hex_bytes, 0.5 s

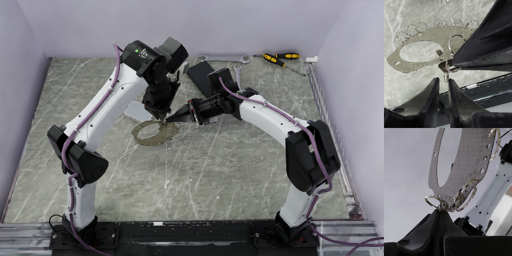R -41 733 466, -88 46 -9, 30 41 -86, 1. L -68 699 460, 10 96 25, 93 0 -37, 10. Camera 952, 2 86 51, 100 -3 0

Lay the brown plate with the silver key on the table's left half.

800800800800800800FFF8017F780B80A7FB7F1E54
